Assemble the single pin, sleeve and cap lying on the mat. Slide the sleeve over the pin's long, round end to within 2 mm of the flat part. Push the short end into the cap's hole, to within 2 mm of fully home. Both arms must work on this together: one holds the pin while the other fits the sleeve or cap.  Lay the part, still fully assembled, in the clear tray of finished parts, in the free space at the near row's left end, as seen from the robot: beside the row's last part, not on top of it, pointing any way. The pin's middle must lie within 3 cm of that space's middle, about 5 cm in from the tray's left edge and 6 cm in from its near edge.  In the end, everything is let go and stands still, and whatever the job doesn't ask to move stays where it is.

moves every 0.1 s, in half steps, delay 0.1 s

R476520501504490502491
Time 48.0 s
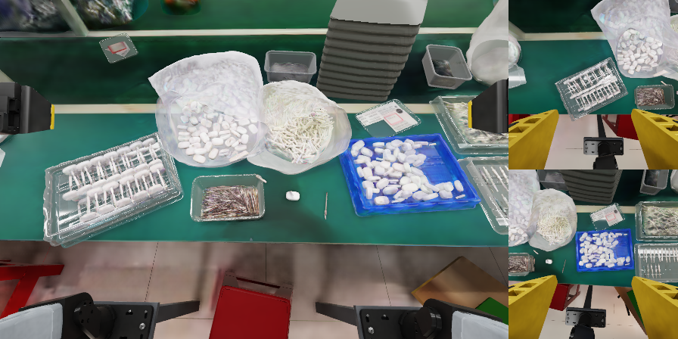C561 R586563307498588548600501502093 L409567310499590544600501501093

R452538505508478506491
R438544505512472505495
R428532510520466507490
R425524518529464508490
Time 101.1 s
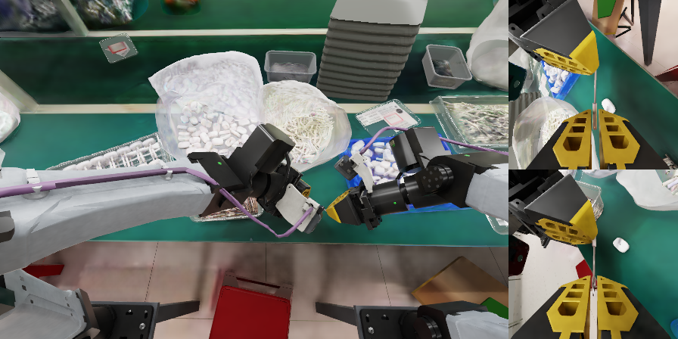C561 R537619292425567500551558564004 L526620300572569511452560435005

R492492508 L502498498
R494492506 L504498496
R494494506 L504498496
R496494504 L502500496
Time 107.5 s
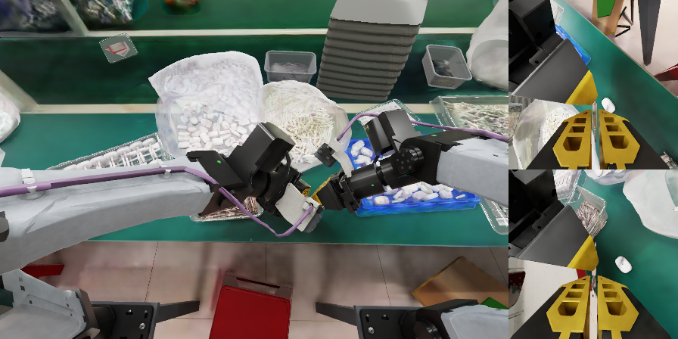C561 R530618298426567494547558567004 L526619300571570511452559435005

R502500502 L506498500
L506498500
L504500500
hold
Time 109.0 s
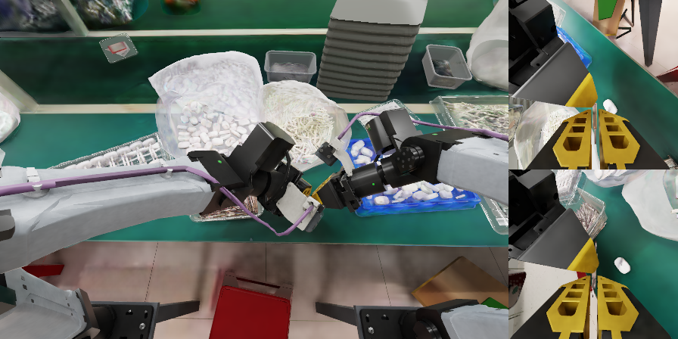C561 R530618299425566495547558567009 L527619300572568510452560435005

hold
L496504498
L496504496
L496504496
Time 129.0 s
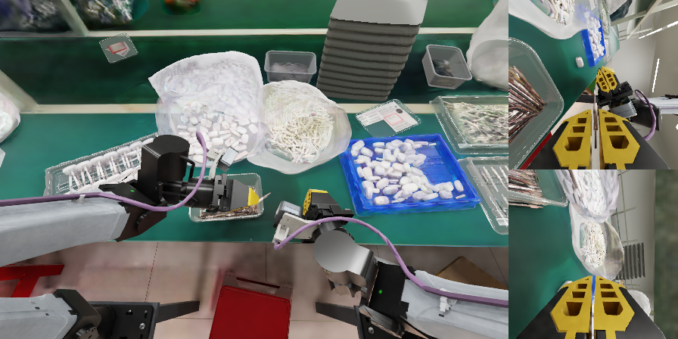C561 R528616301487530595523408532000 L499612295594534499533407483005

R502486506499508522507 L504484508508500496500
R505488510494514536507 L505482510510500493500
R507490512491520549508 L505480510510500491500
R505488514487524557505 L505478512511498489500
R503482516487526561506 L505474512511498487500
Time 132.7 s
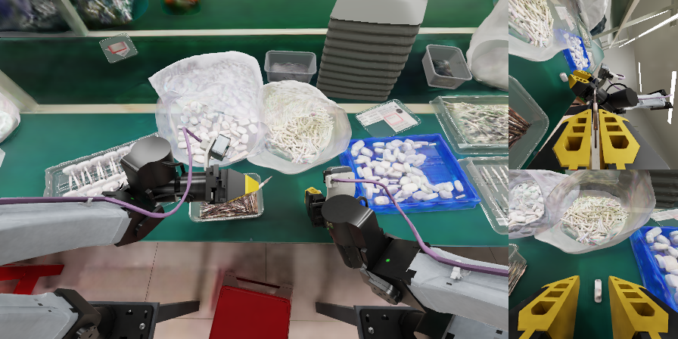C561 R537626307489552585599500513033 L500603299599516507517405473005

hold
hold
hold
R500514498500502498500
R500530498
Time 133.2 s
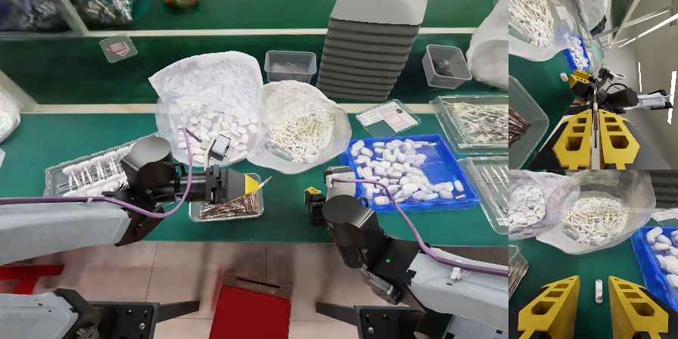C561 R537626308489552585599501512033 L500603299599516507517405473005

R500544498500504496500
R502540498
R498518502506504500500
R496502504508504502500
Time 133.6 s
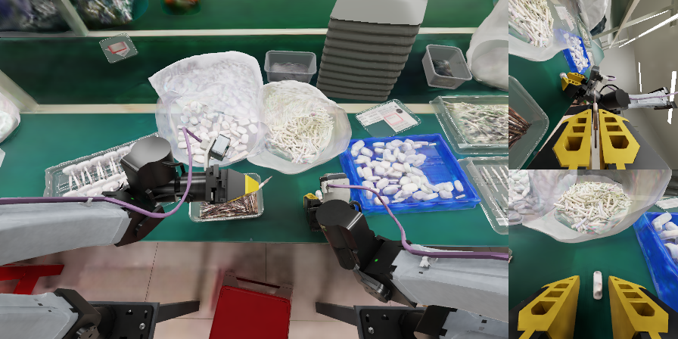C561 R538635307491555583599499512033 L500603299599516507517405473005

R496498506508504502500
R494496504506504500500
R492496500504504498500
R488492499504504498500
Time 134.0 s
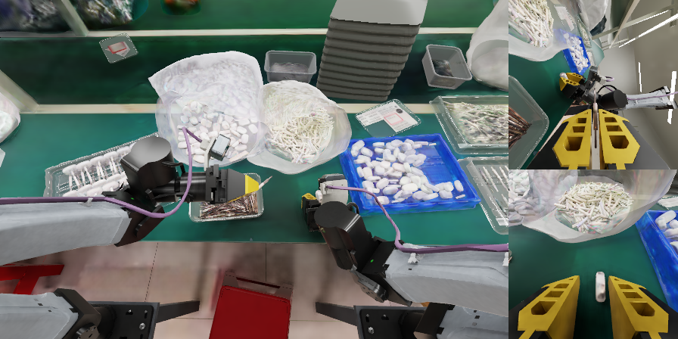C561 R537635307490554584599501512033 L500603299599516507517405473005

R484490501504504498500
R488490503504504496500
R486490505504504496500
R486492505502504494500
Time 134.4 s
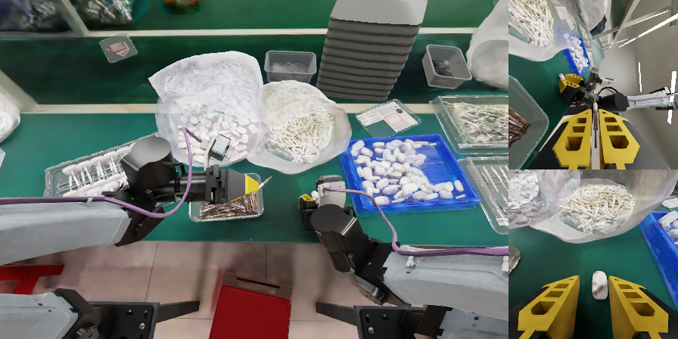C561 R534634306489553584599502512033 L500603299599516507517405473005

R488494505502504494500
R494498504502506492500
R500500502500506492500
R502502502500504492500
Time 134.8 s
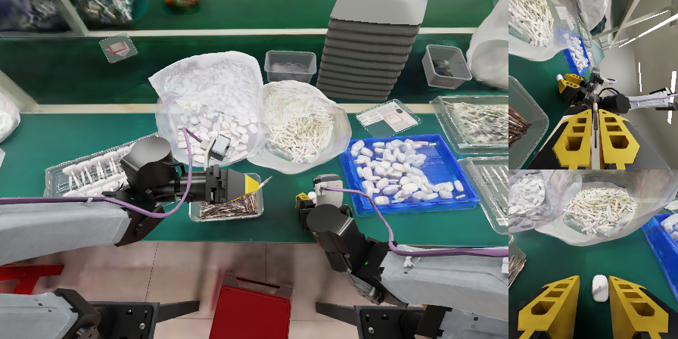C561 R533633307489552585599502512033 L500603299599516507517405473005

R500498504500504492500
R500498504502504492500
R500498502500502494500
hold
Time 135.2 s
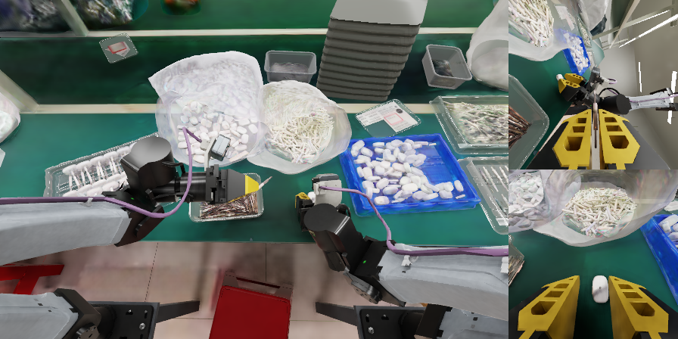C561 R533633307490552585599501511033 L500603299599516507517405474005

R504504500
hold
hold
hold
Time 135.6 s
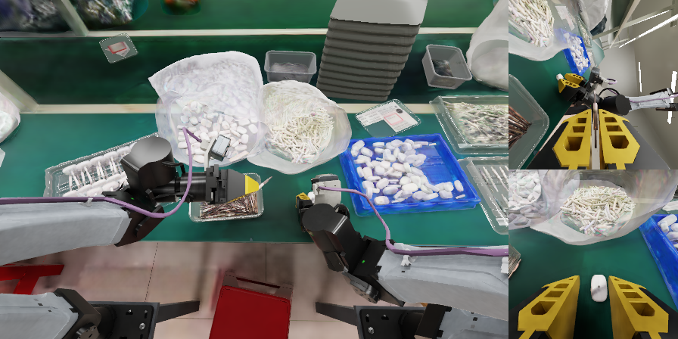C561 R533633307492553585599499510033 L500603299599516507517405474005

R506502496502498500500
R512506491502496500500
R513506489
R513512489
R508514492
R504514496502494502500
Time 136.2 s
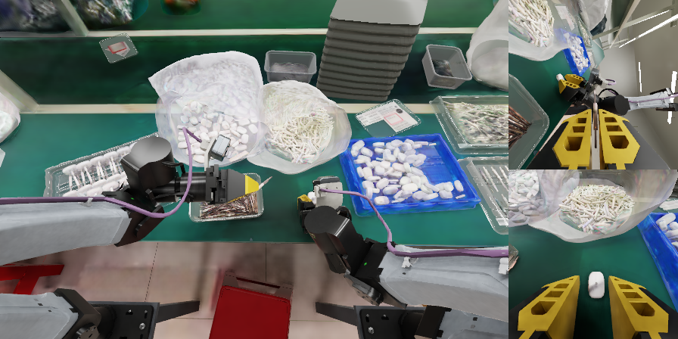C561 R534635306492553585599499511033 L500603299599516507517405474005

R504514496
R502512496502494502500
R502510496502496504500
R502510496
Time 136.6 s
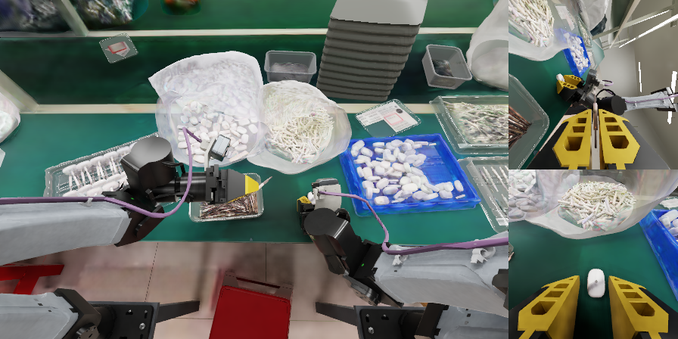C561 R534637306492553585599498511033 L500603299599516507517405474005

R502506496
R504504496
R504502494
R504502494
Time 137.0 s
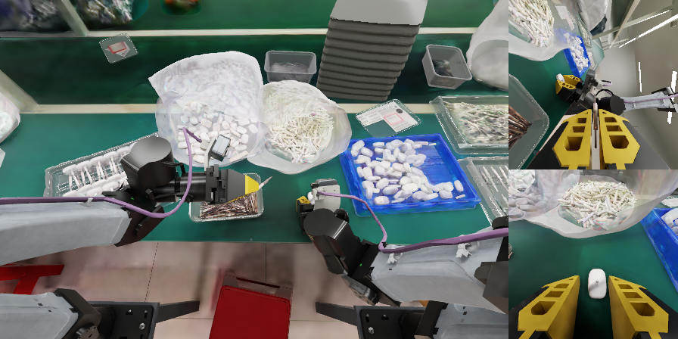C561 R534637306491552585599498511033 L500603299599516507517405474005

R506504494
R506504494
R504504494
hold
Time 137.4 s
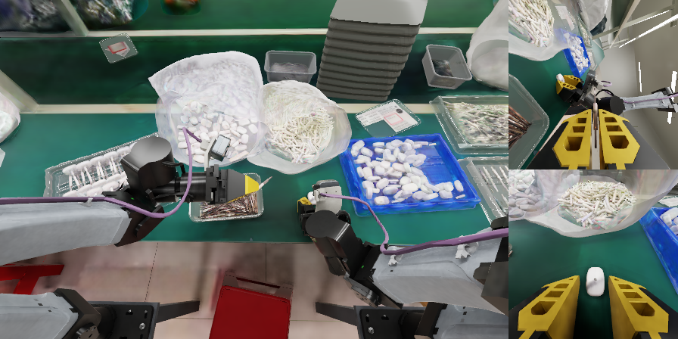C561 R535638305491552585599498512033 L500603299599516507517405474005

hold
hold
R500502500498498500494
R500502500498500500494
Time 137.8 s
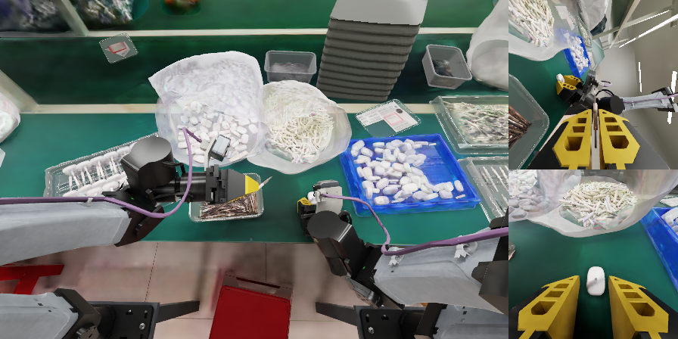C561 R535637305489552585599500513031 L500603299599516507517405474005

R502502500498500498488
R500502498500500498488
R500502498500500498488
R500502498498500498488
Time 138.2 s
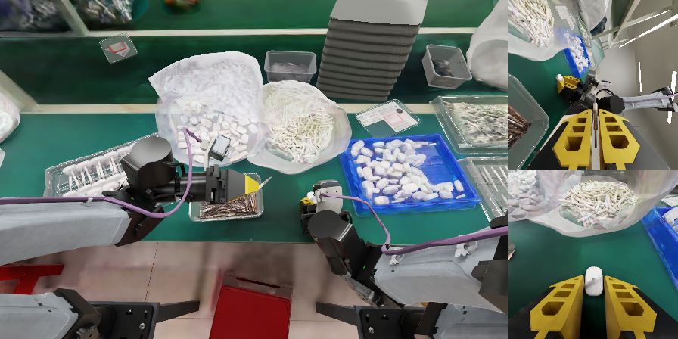C561 R535637306489552585599500513021 L500603299599516507517405474005

R500502500500500498494
R500502500500500498494
R500502500500500498494
R500500500500500498504
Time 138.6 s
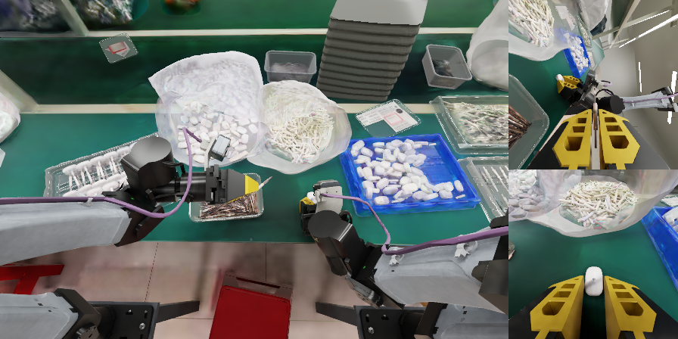C561 R535637305489552585599499513021 L500603299599516507517405474005

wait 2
R502474500
R502448500
R500436500503496490500
R494432502509492481500
R496454500510486465500
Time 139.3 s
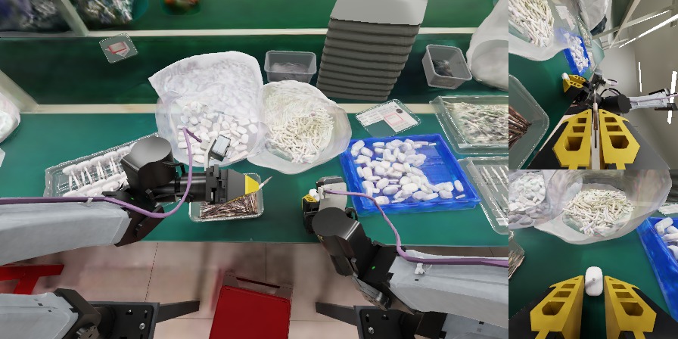C561 R535629305489551586599495516021 L500603299599516507517405474005

R498464496514482455500
R496460500517480453500
R492452504523480453500
R490448507525480454500
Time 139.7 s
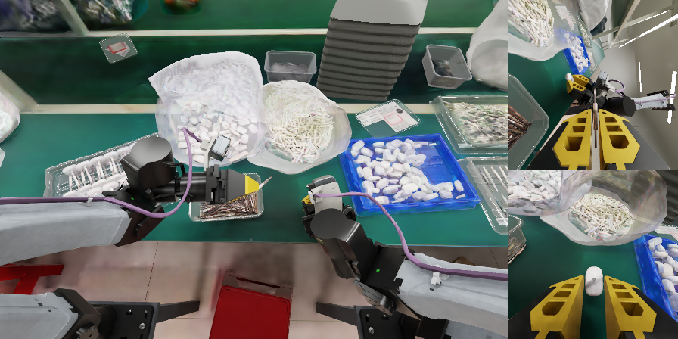C561 R534628304491550586593474525021 L500603299599516507517405474005

R490444507527480454500
R488440507528480456500
R488436507530480458500
R486434507530480460500
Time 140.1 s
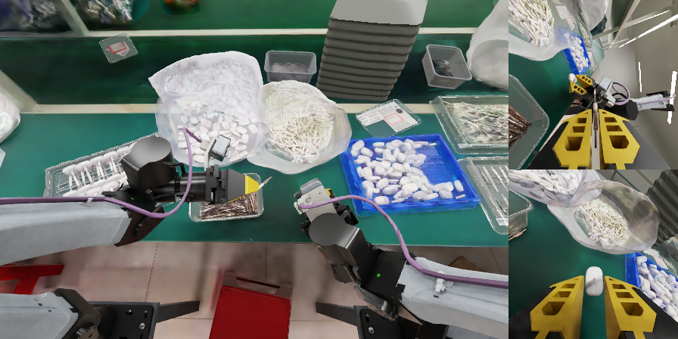C561 R533624303492545589576445534021 L500603299599516507517405474005

R488434507530480462500
R488436505530478462500
R488436505530478462500
R490440501530478460500
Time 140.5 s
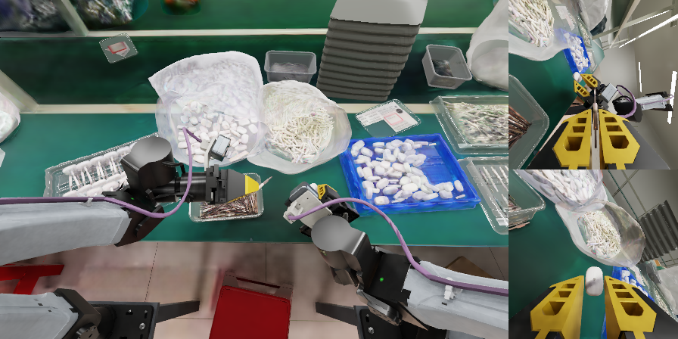C561 R532619304490539592559429537021 L500603299599516507517405474005

R492442500528478460500
R492442498528478460500
R492442498528478460500
R490444497528476460500
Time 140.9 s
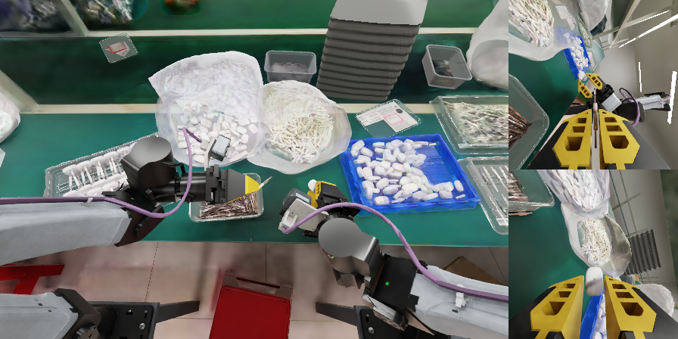C561 R531615304487533594535413535021 L500603299599516507517405474005

R488446497528476460500
R486444497528476462500 L512502497498500502500
R484444495526474462500 L522504495496500504500
R482444493526472462500 L530504494492500506500
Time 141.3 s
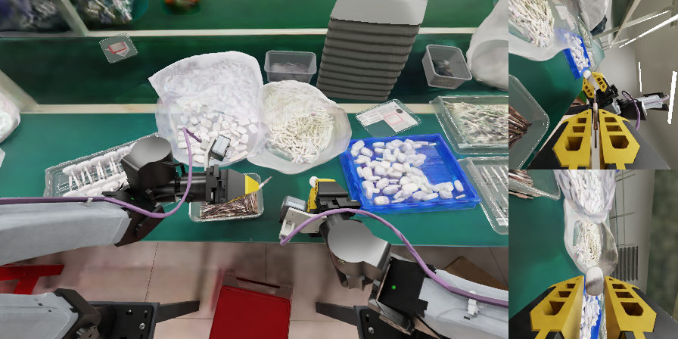C561 R530610304485528595509405529021 L500604299598517508518405474005

R482446493524470463500 L540504494492500506500
R478456495520472467500 L542500498492500506500
R474464497519476473500 L542496502492498506500
R466476500513482483500 L540496502490498507500
